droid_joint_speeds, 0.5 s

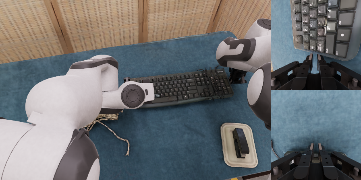R joints -26 39 -3 -103 2 141 21, 576 -561 35, 0 -1 -100, -100 9 0, 10. L joints -31 40 4 -107 74 169 -49, 610 -93 36, 54 -3 -84, -84 7 -54, 10. Camera 115 -21 879, 51 -11 -86, -21 -98 0

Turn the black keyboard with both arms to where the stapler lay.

[-0.07, -0.08, 0.01, -0.15, -0.02, 0.08, -0.14, 0.89, -0.21, -0.13, 0.08, -0.19, 0.16, -0.09, -0.36, 0.88]
